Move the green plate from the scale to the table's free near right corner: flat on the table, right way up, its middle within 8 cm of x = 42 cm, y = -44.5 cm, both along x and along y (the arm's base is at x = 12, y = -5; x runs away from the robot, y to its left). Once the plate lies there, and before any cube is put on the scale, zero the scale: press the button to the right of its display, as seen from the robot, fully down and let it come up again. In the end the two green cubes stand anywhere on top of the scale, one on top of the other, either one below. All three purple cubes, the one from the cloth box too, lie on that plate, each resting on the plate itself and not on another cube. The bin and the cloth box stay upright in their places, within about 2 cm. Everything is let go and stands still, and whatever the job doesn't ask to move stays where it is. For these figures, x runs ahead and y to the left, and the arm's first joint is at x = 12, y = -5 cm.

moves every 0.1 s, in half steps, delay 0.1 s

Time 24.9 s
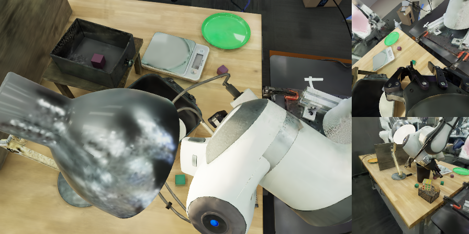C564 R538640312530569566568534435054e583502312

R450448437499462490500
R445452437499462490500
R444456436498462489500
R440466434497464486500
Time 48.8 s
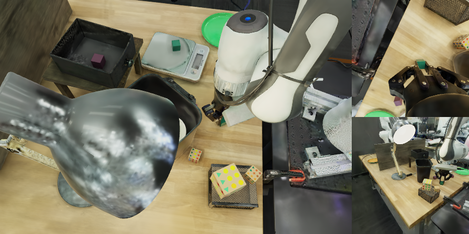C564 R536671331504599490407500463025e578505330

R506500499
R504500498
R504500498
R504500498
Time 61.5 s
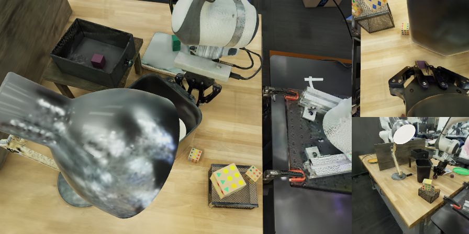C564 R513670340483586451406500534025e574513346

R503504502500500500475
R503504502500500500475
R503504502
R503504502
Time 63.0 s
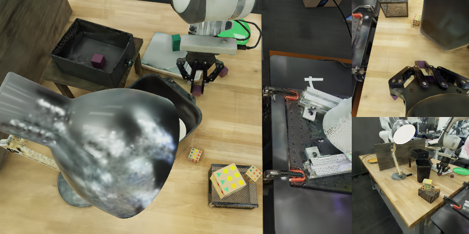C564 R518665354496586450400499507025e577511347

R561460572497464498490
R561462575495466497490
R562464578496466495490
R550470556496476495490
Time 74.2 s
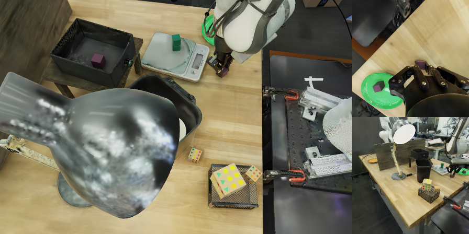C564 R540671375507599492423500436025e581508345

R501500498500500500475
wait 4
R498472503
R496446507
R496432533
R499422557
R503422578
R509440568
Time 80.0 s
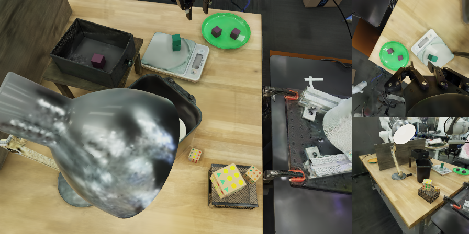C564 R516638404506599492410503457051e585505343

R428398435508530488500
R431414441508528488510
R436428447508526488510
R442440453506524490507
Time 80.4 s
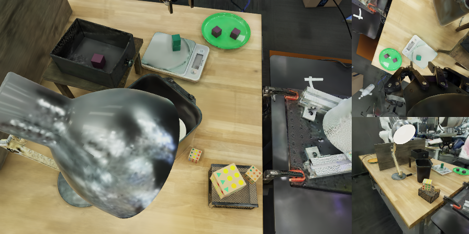C564 R503624394508599493405505469058e586503337

R466460471506518490500
R463468472506518490500
R457470468506520490500
R442470461508522488500
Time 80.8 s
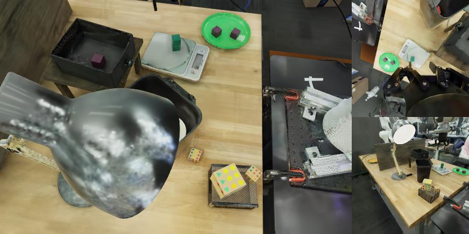C564 R495617387509599493403507478062e584503335

R454478471508518491500
R448484469508518491500
R445490467509520489500
R435488461508524488500
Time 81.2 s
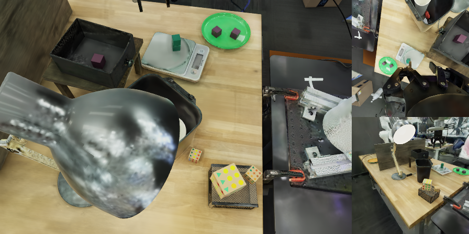C564 R487613380509599493401508486062e582504334

R449492472508518488500
R444498469508518488500
R439504468509522489500
R429506462509524489500
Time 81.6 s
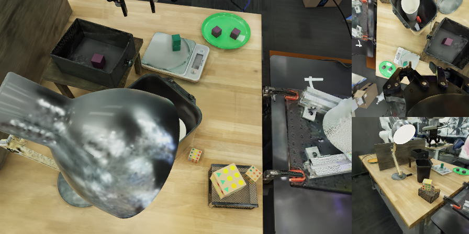C564 R479611374511599493401511495062e576507333

R445506472508520491500
R442510468508516491500
R438514467508516491500
R429518459508518491500
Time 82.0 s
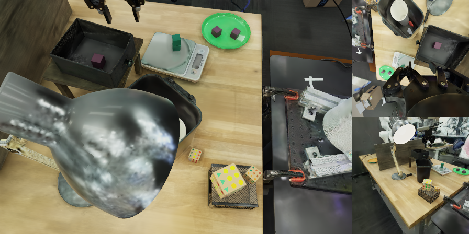C564 R470612367512599493401513504062e570511333

R444516469507514493500
R444520469507516493500
R451522473507516493500
R451520473505516492500
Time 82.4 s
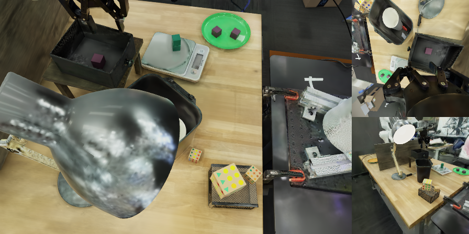C564 R460614361513599494402514511062e563517332

R455520474505514492500
R460518477504514493500
R470514483506512494500
R477514488506512494500
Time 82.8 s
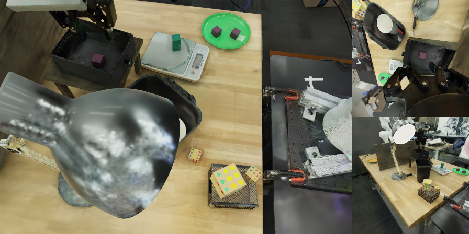C564 R455617357515599494402515516062e558522331

R483514489504512493500
R488516490504514493500
R489516491504514493500
R489518488505514496500
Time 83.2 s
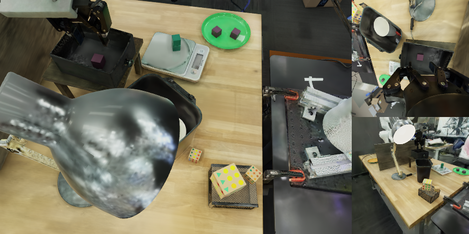C564 R453618356515599494403516519062e556524331

R489518488505512496500
R492512490505510496500
R494508494505508496500
R495504497505506496500
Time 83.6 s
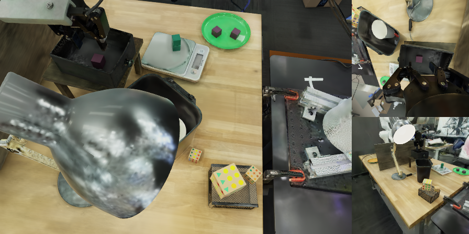C564 R452620355516599494404517523062e555526331

R498502499505506496500
R499502497503506495500
R501502498503504495500
hold
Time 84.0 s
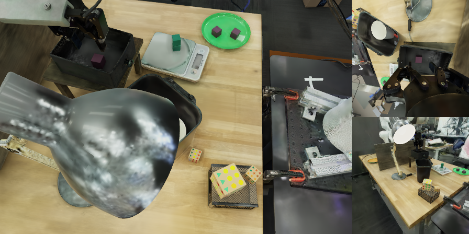C564 R451620355516598494405517524062e554527331

hold
hold
hold
hold
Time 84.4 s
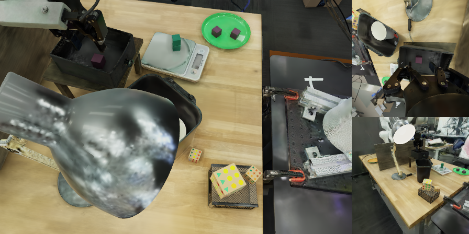C564 R451621354518598495405518525062e553528330

hold
hold
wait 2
R502514497500500500494
R504528493500500500494
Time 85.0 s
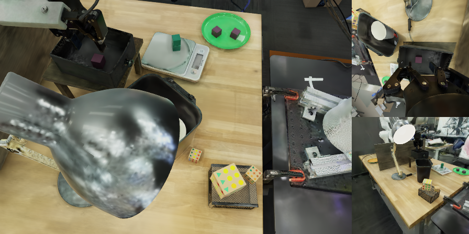C564 R451621355518598495405518526061e553528330

R505538492
R505544492
R504542493
R503540495
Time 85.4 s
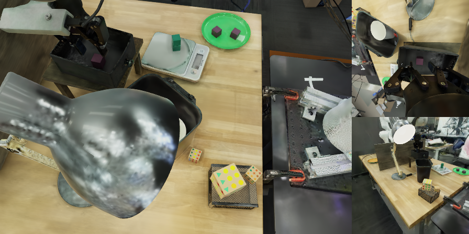C564 R452625354520598495405520525055e552529330

R502536497
R502534497501502506500
R502528497501502506500
R500524496501500506500
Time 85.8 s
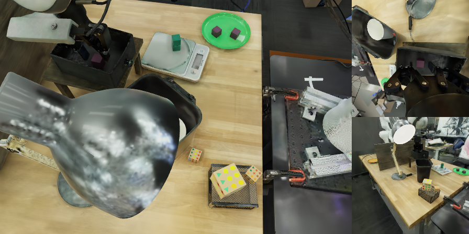C564 R453630354520598495406520526055e552530330

R500518496501500506500
R500512496501500506500
R499508497
R499508497
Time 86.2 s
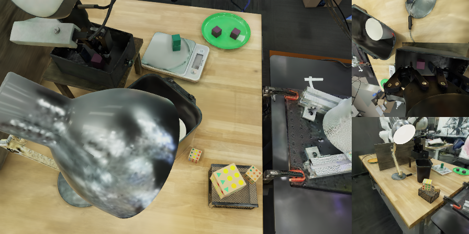C564 R453631354520598495405520525055e552530330

R499506497501500506460
R499506497501500506460
R502504497500500504460
R504500498499500502460
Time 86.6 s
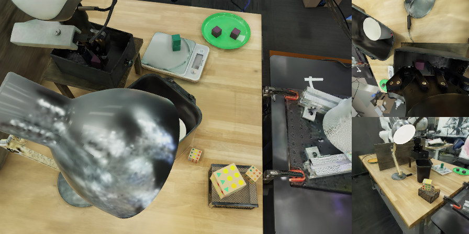C564 R452632354518598496405519525031e552530330

R507494497499500502469
R507496497499500502472
R504496498499500502473
R502496497498500499473
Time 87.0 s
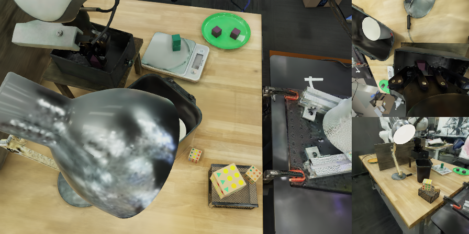C564 R453632354517598496405518526027e552529330

hold
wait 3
R494474501
R491448504
R499406516501498503490
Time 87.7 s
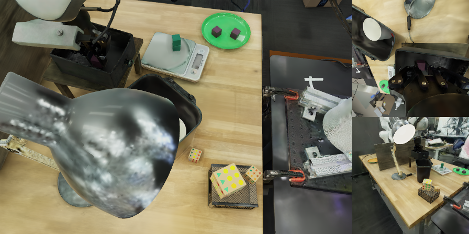C564 R453631353517598495405518526027e553528330

R510376533500496504490
R535390549501494503490
R557416563501494503490
R575448569501494503490
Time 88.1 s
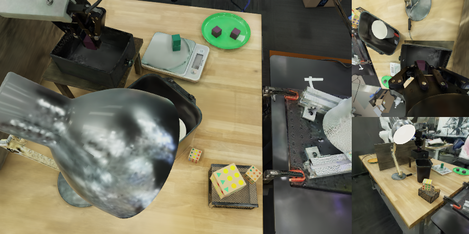C564 R453616357514599496404514525027e557523330

R567478552500494500490
R570496550500494500490
R570504550502494501490
R577510558502492504490
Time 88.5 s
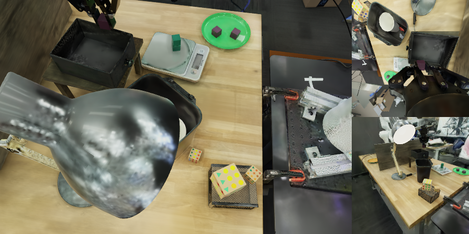C564 R462610365514599495404515524027e564516331

R563508550502494504490
R567508552504494505490
R570508554504494505490
R577512558504492505490
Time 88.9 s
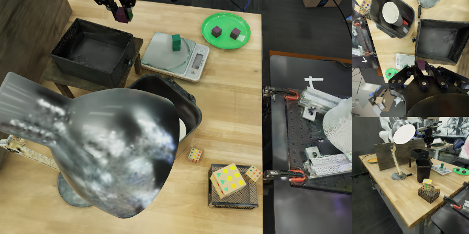C564 R471612372514599495404514523027e570511332

R563510550504492505490
R567512552504492505490
R567514555506492506490
R574518562506492506490
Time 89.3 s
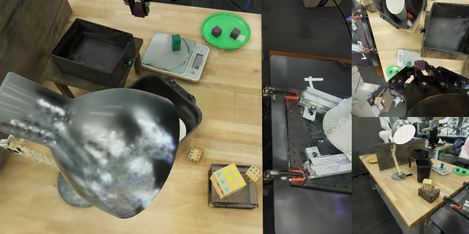C564 R482614379512599495403513522027e576507333

R562514551507494504490
R564514553505492503490
R564516555507492504490
R572522562507492504490
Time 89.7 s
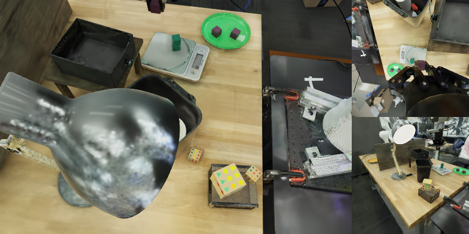C564 R490617385511599495403512521027e580505334

R558518554507492504490
R561520553505492503490
R563520554505492503490
R568526560507492504490
